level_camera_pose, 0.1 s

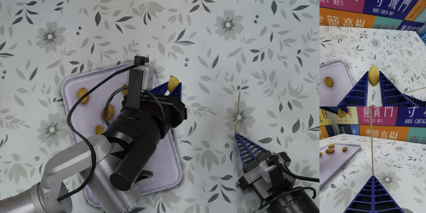R 170 1095 221, -52 19 84, 85 0 53, 2. L 27 983 304, 41 54 73, 90 -35 -25, 22. Camera 1151, 0 97 26, 100 0 0
R542774305448519584585500553002 L507746326541554573590465475022

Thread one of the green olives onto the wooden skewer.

R542774305448519584585500553000 L510739327551541576585463463017
